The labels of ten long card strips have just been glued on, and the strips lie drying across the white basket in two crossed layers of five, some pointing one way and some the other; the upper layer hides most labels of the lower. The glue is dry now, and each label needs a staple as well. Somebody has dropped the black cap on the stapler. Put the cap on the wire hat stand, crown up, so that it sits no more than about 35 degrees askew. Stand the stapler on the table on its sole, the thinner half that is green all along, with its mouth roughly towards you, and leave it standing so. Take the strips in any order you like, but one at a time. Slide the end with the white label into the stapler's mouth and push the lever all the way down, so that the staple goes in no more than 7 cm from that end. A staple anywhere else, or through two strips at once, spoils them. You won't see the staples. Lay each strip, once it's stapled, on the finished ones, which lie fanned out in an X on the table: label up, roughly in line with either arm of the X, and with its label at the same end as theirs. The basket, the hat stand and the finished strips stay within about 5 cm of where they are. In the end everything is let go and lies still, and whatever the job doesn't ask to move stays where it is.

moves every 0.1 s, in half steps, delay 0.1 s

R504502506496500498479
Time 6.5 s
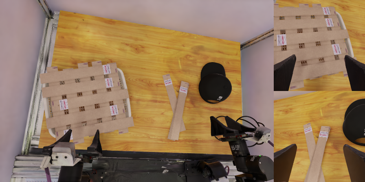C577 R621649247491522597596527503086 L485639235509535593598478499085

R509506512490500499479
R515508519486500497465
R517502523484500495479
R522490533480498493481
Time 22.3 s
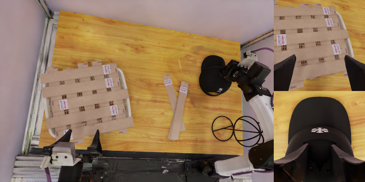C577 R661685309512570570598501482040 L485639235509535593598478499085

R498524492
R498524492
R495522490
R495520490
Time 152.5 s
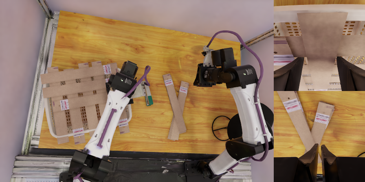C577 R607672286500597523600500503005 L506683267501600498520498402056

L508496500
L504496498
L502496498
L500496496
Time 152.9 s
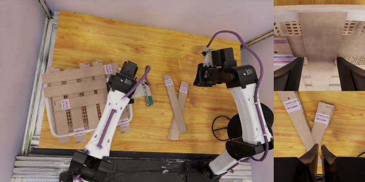C577 R607672286500597523600500503005 L508684268503600498521498402056

L498496498
L498496498
L498496498
L498496498
L498496498
L498496498
L498496498
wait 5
L498498500500500500460
L498498500500500500460
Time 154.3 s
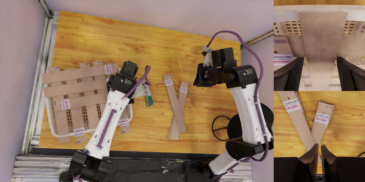C577 R607672286500597523600500503005 L508684267503600498521498402051

L498498500500500502460
L498498502500500502460
L498498502500500502460
L498498502500500502460
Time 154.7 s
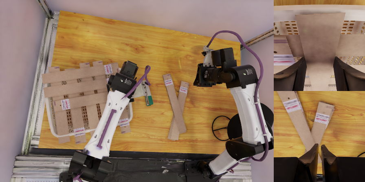C577 R607672286500597523600500503005 L508683267503600498521497402042

L500474504
L500452504
L515440489502510500490
L528450468498518502490
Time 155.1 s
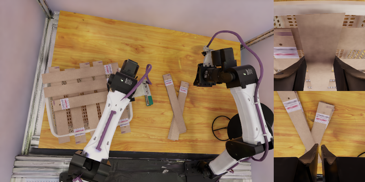C577 R607672286500597523600500503005 L508677269505600501521500402042

L544472439494532504490
L558476430498540504490
L551482441500538502490
L546492439500540504490
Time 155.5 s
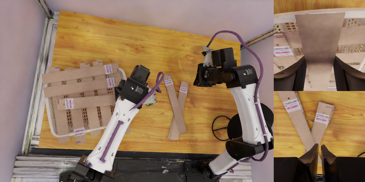C577 R607672286500597523600500503005 L516672261504600500509499400042

L547502441498540506490
L541512447498536506490
L549512445498540506490
L551510445500542506490
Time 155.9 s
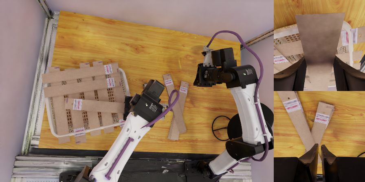C577 R607672286500597523600500503005 L525670251504600499489499401042

L541508453502536506490
L545508449502540506490
L547510447502542506490
L542510457502536506490
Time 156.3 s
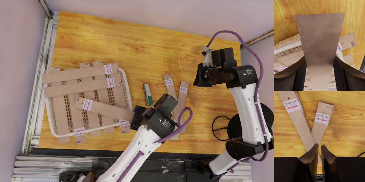C577 R607672286500597523600500503005 L532669243503600498473499404042

L547512453502540506490
L549514451502540506490
L542514457502536506490
L545514449502540506490
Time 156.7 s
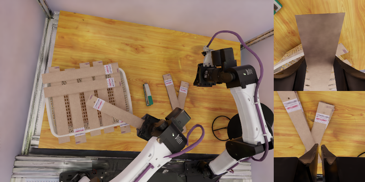C577 R607672286500597523600500503005 L540669235502600498455499410042

L547514447502542506490
L539514456502536506490
L545518451502540506490
L547520449500540506490
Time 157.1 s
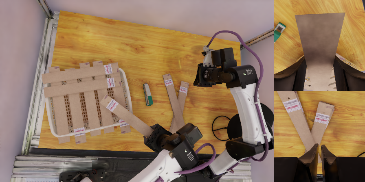C577 R607672286500597523600500503005 L548669226501600499440500420042

L544520457500536506490
L549528451500540506490
L555534451500542506490
L552536459500538506490
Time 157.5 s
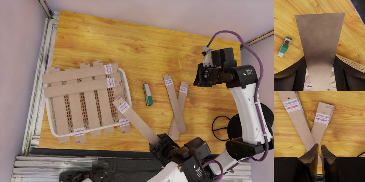C577 R607672286500597523600500503005 L555669216501600499425500434042

R483506489 L555548455498538506490
R467514478500496500500 L555558453498540506490
R458516472 L556558457498536504490
R440514461504494502500 L553570449496538502490
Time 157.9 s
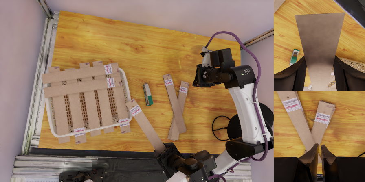C577 R606674285500598520600499504005 L561671209500600498416499446042

R426504460510492503500 L547582445494536504490
R421504457512494505500 L541594441492536504490
R440496473512496505500 L529584454494528506490
R443502477510498503500 L527588454494526504490
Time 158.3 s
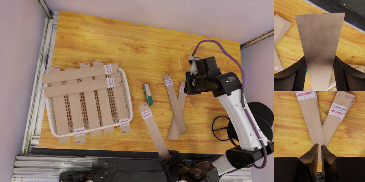C577 R595678277498598519599500510005 L567677201500600497408499460042

R440510473510498503500 L525590452494526502490
R432518460508498502500 L527598444492530502490
R442510463508498502500 L523586453492526502490
R438504468510498501500 L522582463492520502490
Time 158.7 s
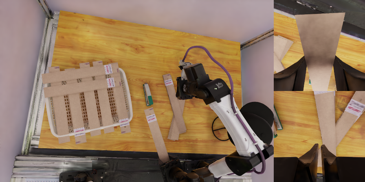C577 R584682271496598519599501515005 L570686193501600495404499472042

R442506469512498501500 L515584475494516502490
R438512462510498499500 L509590479494514504490
R450510469508500500500 L505582480496514506490
R446508469510498501500 L505578486496512506490
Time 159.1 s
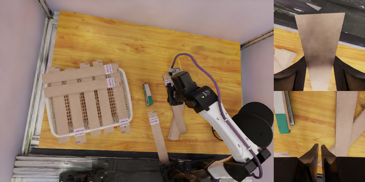C577 R576684266494598520598502519005 L571691191502600494403500476042

R452510475510500501500 L504572492496510504490
R458512472508502500500 L500570496496508506490
R461508476508502500500 L496570496496506508490
R465504480508502500500 L496564498496506508490
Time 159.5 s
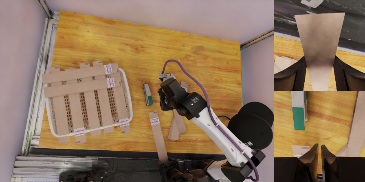C577 R568687261493597521598502522005 L572695190503600493402501479042

R477508483506502498500 L494558498496506508490
R485510487506502498500 L492552496496504508490
R489510489506502498500 L492548496496504508490
R489512489504502496500 L490546497496504508490
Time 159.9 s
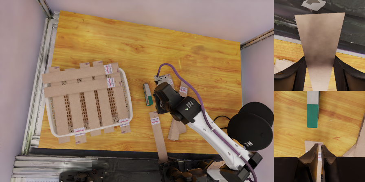C577 R562687258491597522597503524005 L573697190503600493402502479042

R489510489504502496500 L488546497497504510490
R487508489506502498500 L488546497497504510490
R487510491504502498500 L490540497499504510490
R494510494504504496500 L494526496498502506490
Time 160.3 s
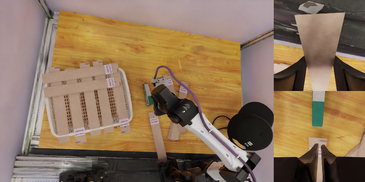C577 R560688257491597523597504525005 L572702189500600492402498480042

R500510496504504496500 L500508498
R504510498504504496500
R504510500504504496500 L500494500
R504510498504504496500 L500496500
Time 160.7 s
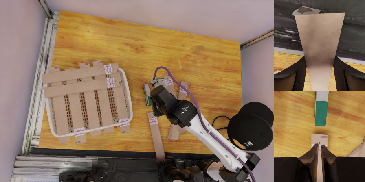C577 R559688256490597523597504524005 L571704189499600492402497481042

R506510498504504496500 L500496500
R504508498 L500496500
L500496500
R500496502 L500496500
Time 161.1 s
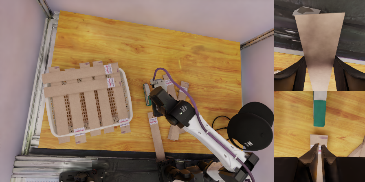C577 R560689256493597524597502523005 L572704189499600492402497481042

R500496502 L500496500
L500496502
L500496502
L502496500
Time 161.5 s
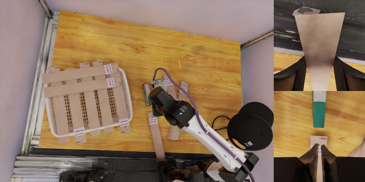C577 R560689256493597525597501522005 L572704189499600492402497481042

L502496500
L502496500
L502496502
L502496500
hold
hold
L502496502
L502496502
L502496502
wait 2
R495502516 L497498516
R492504535 L494498532
R492504533 L494498528
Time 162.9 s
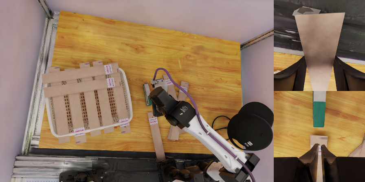C577 R560688257493596526597502522005 L572704190499600492402497481042

R486510541 L490500533
R494522538494498494500 L490502529
R494524542494498494500 L489504525
R498524532494498494500 L489506521
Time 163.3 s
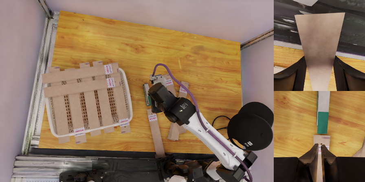C577 R557687262491596528597503523005 L571704194499600492402498480042

R501522524492498494500 L489508517
R501518522494498496500 L491508513
R499518524494498496500 L491510513
R499522524494498496500 L491510515
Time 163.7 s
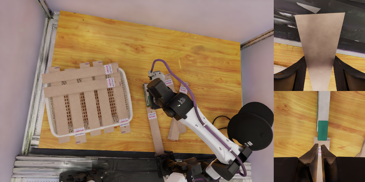C577 R556687265491596528597502523005 L570704196499600492402498481042

R499522524492498496500 L489512517
R499524522492498496500 L489512515
R501522516492498496500 L491510511
R502522508492498496500 L492508504
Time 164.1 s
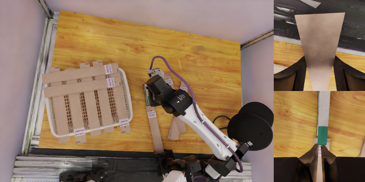C577 R556687268492596528597502523005 L570705198500600492402498481042

R502520506494498496500 L492506502
R502520504494498498500 L492508502
R502520506494498498500 L492508502
R502520506494498498500 L492506502
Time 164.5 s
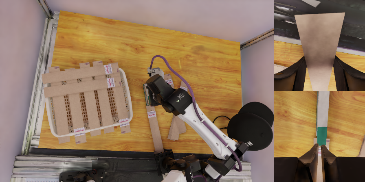C577 R556688268492596527597502523005 L570705198499600492402498481042

R500520506 L494504502
R500514504 L496502502
R500506500
hold
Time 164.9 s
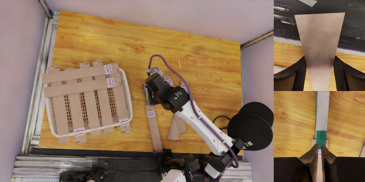C577 R556691269493597524597501523005 L569706198499600492402497481042

R498494500
R500494502
R500496500
R500496500
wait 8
R502502502 L499498512
R502506502 L495498524
R502510502 L494498536
R504514502 L494498542
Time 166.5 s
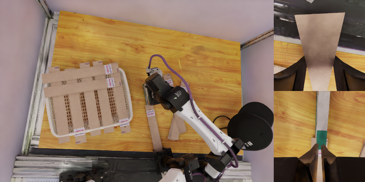C577 R556691269493597524597501524005 L569706200499600492402497481042

R504514502 L498498530
R504516502 L500500526
R504514502 L501500522
R504514504 L501502522
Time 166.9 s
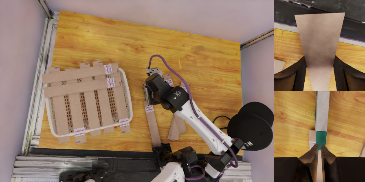C577 R556692269493597524597501523005 L567706205499600492402498480042

R504514502 L501502524
R504510504 L503502516
R502508502 L505508512502504500490
R502508502 L507512510504504500490
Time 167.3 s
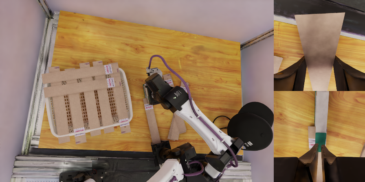C577 R556692269493597524597501523005 L567706208500600492402498480042

R502508500 L505518512506502502490
R502508500 L503520510506502502490
R502504500 L498518508504502504490
L496518506
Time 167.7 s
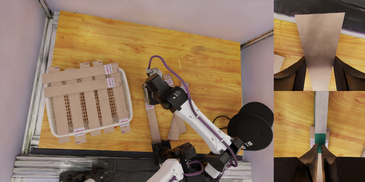C577 R557694269493597523597501523005 L567706209501600493402500481042

R498496504 L496516504
R500496502 L496516504
R500496500 L496516504
R500496498 L496516504
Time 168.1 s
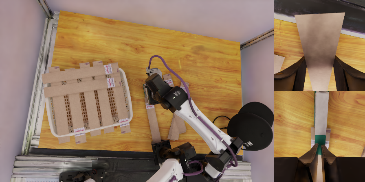C577 R557694269493597524597501523005 L567706209501600493402500482042

R500496498 L496516502
R500494500 L496512500
R500496498 L498506500
L500506500
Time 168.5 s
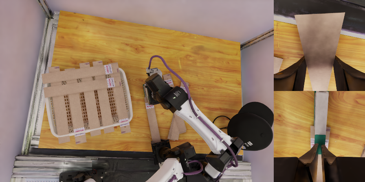C577 R557694269493597524597501523005 L567707210500600494402499482042

L500506500
L500506500
L500506502
L500506502
R500512498 L500506502
R500524496 L500506502
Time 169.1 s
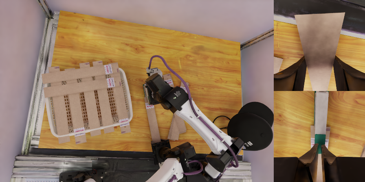C577 R557694269493597524597501523005 L567707210500600494402499482042

R500536494 L500506502
R498542496 L500506502
R500554494 L500506502
R500568494 L500506502
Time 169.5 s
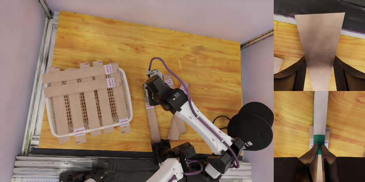C577 R557696268492597525597502524005 L567707210500600494402499482042

R502576494 L500506500
R506572498500502494500 L500506502
R506584496498502492500 L500506502
R508594496495502490500 L500506500
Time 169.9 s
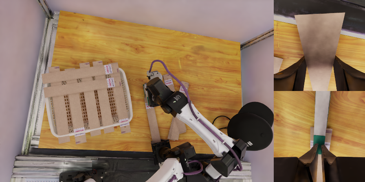C577 R557698268488596527597505524005 L567707210500600494402499482042

R508604496493502490500 L500506502
R510614497493502488500 L500506500
R510624495491502488500 L500506500
R512634495491502488500 L500506500
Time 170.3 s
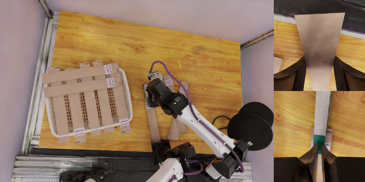C577 R557698267487595529597506524005 L567707210500600494402499482042

R510636495489502487500 L500506500
R510640497489502487500 L500506500
R510642497487502485500 L500506500
R510644497487502485500 L500506500
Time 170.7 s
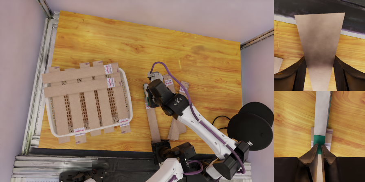C577 R557698267486594530597507525005 L567707210500600494402499482042

R510648499487502485500 L500506500
R508650500487502485500 L500506500
R508652500487502485500 L500506500
R508650502489502487500 L500506500
R508648502489502487500 L500506500
R508648504489502487500 L500506500
R508654504489502487500 L500506500
R508654504489502487500 L500506500
R506652504489502487500 L500506500
R506652506489502487500 L500506500
R506654506489502487500 L500506500
R506654506491502486500 L500506500
R500500500500500500500 L500506500
L500506500
R502514498 L500506500
R502518498 L500506500
R502518498 L500506500
R502520498 L500506500
R502520498 L500506500
R502500498491502490500 L500506500
R502482498487502487500 L500506500
R528468502489506485500 L500506500
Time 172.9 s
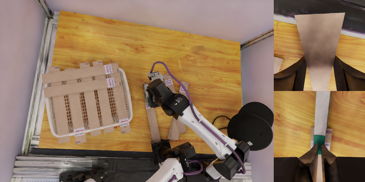C577 R557696268487595529597506524005 L567707210500600494402499482042

R556468505491508486500 L500506500
R564484500491508486500 L500506500
R581478507497510488500 L500506500
R585468509504510494500 L500506500
